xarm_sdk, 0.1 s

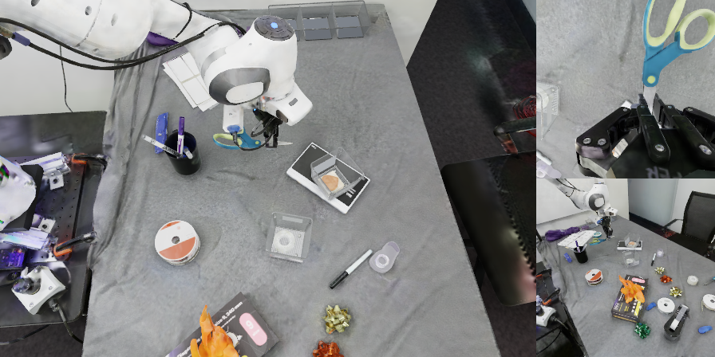R 651 83 113, -2 -4 -100, 8 100 -5, 16. Camera 609 -408 894, 3 45 -89, 100 -7 0
arm.set_servo_cartesian([650.6, 83.0, 113.5, -177.4, -1.0, 175.6])
arm.set_gripper_position(152)

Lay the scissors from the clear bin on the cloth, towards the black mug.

arm.set_servo_cartesian([644.2, 94.5, 93.2, -178.8, -1.3, 177.6])
arm.set_gripper_position(3)
